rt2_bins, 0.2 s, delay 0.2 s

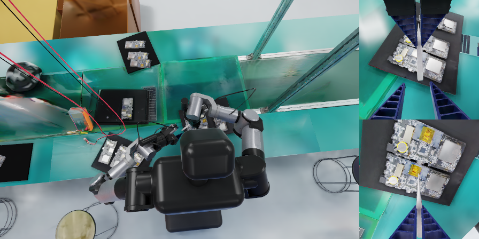R 334 -35 122, 2 -2 -100, -87 -50 -1, 8. L 297 39 115, 43 -72 -55, -86 -51 0, 41. Camera 0 55 1288, 30 -2 -95, -9 -100 -1

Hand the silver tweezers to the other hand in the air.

0 125 133 128 127 127 128 255 128 128 128 128 128 128 156
